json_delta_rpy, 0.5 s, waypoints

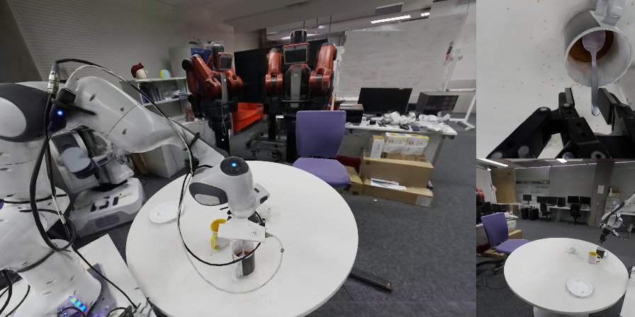R 499 -333 163, 24 13 -96, -52 85 -1, 32. Camera 127 -690 696, 64 65 -41, 68 -73 -8

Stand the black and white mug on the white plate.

{"arm": {"position": {"x": -0.8, "y": -21.7, "z": -11.0}, "rotation": {"roll": -7.5, "pitch": 13.9, "yaw": -2.2}}}
